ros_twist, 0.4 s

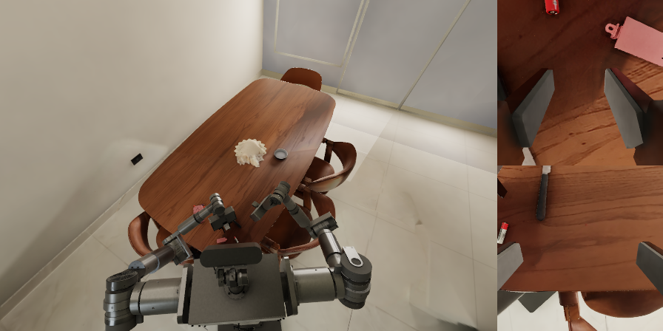R 430 -97 179, 26 29 -92, 74 -67 0, 79. L 390 90 48, -19 -10 -98, -45 89 -1, 32. Camera -106 -49 1295, 62 -2 -78, -6 -100 -3

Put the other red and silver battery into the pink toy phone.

right_twist: {linear: {x: 0.000, y: 0.000, z: 0.000}, angular: {x: 0.00, y: 0.00, z: 0.00}}
right_gripper: {position: 0.080}
left_twist: {linear: {x: -0.072, y: -0.085, z: 0.009}, angular: {x: -0.02, y: 0.09, z: 0.14}}
left_gripper: {position: 0.031}
